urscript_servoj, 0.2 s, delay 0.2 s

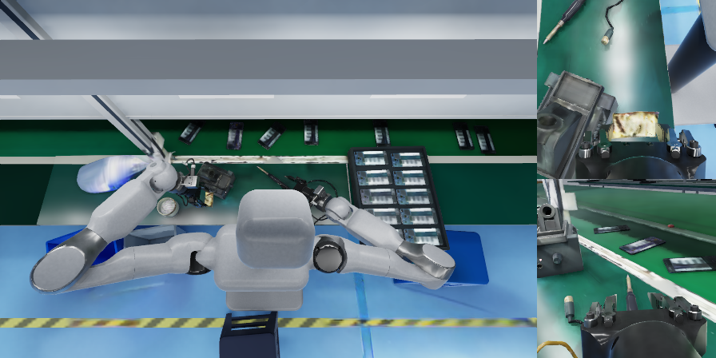R joints -129 10 61 140 55 -5 -4, 335 -90 74, 56 72 -42, 79 -62 0, 45. L joints 46 36 -15 -134 -56 16 60, 236 237 128, -2 -31 -95, -100 5 1, 57. Camera -36 -21 1188, 32 0 -95, -1 -100 0
servoj([-2.2582, 0.1760, 1.0708, 2.4396, 0.9577, -0.0814, -0.0650]) # right
rq_move(126) # right
servoj([0.7959, 0.6210, -0.2593, -2.3377, -0.9730, 0.2768, 1.0508]) # left
rq_move(89) # left

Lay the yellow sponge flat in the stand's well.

servoj([0.9223, 0.6061, -0.4379, -2.3140, -0.9805, 0.2705, 1.0736]) # left
rq_move(101) # left
